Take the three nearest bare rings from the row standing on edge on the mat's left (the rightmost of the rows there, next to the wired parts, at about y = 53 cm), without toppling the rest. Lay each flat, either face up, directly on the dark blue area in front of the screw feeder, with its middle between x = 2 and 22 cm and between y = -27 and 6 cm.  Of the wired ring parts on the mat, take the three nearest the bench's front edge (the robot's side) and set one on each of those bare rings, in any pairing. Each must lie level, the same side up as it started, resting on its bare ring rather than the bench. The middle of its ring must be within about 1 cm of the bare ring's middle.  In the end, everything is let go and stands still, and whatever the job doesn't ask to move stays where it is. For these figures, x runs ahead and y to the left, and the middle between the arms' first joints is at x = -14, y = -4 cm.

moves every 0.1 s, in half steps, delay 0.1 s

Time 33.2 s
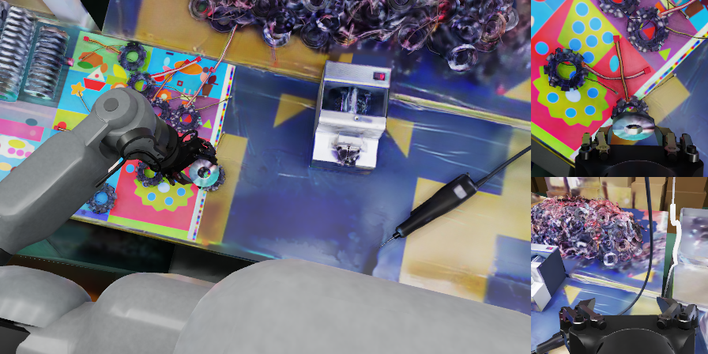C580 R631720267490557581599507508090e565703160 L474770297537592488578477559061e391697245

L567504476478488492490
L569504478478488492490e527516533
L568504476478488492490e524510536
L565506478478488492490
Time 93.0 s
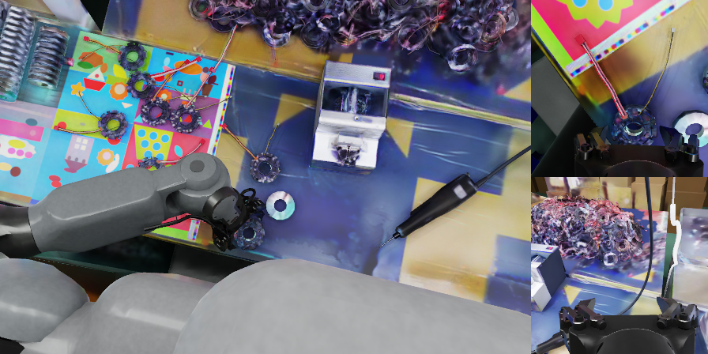C580 R631720267490557581599507508090e565703160 L496778268526595482567496574075e395697260

L471464520500494500500
L455472532500490500500e459458509
L448482535500488498500e455454501
L439494543500488500500
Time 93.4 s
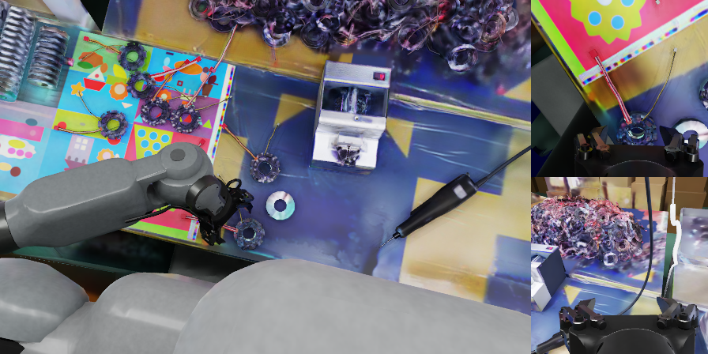C580 R631720267490557581599507508090e565703160 L489773272528594482563496578075e389691260

L439500539500488500500
L437502540500488500500
L435502540500488500500
L435504542500488500500e475478466
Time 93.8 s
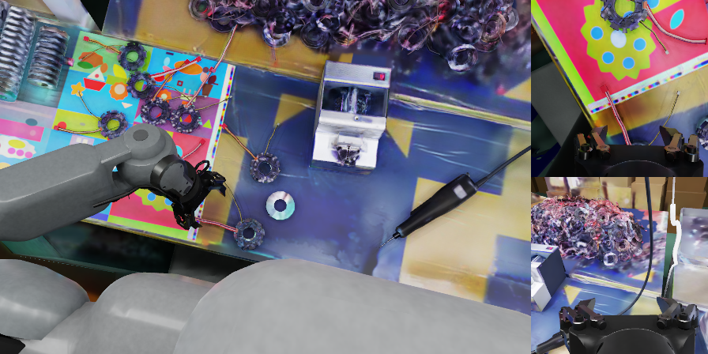C580 R631720267490557581599507508090e565703160 L478772280530594485556496582075e381682258

L435504540500488500500e479486459
L434504538498486500500
L435504540500486500500
L433504542500488500500e486486472
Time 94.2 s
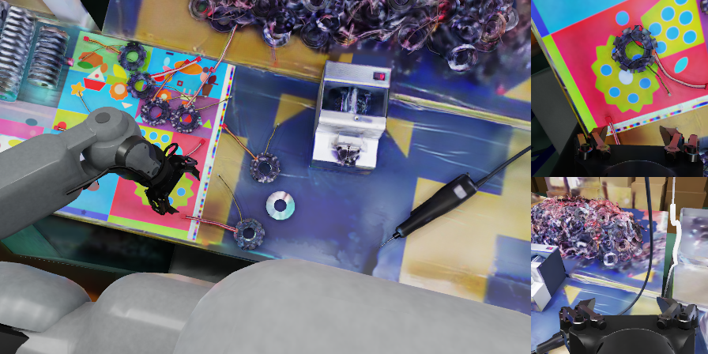C580 R631720267490557581599507508090e565703160 L466772288532594487549495587075e376677253

L434504538498488500500e493498465
L441504539500486500500
L449502531500488500500
L456502525500492500500e503510475
